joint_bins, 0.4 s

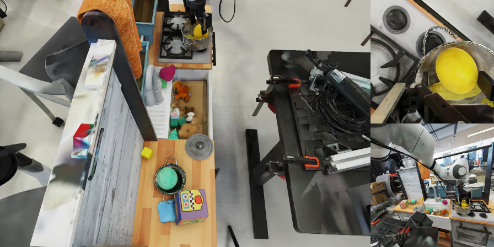R joints -23 69 -15 -63 11 126 -76, 603 -415 94, -12 -4 -99, -63 77 5, 72. Camera 600 366 775, 4 -45 -89, -100 -7 0

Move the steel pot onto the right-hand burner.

113 95 146 79 163 160 121 70
